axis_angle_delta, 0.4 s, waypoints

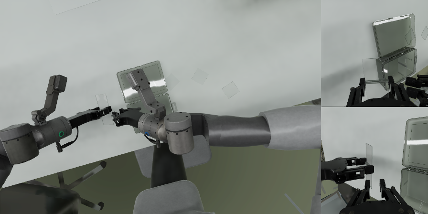R 282 78 149, 20 65 -73, 0 -75 -66, 19. L 303 135 116, -3 -50 -87, -9 -86 50, 46. Camera 381 -93 762, -19 7 -98, -29 -96 -1

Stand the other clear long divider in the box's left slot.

right position: 0.5 0.4 0.1; rotation: 0.95 0.01 -0.31 1.8; gripper: 1.9
left position: 1.5 0.1 0.1; rotation: -0.95 0.05 0.31 7.5; gripper: 3.9
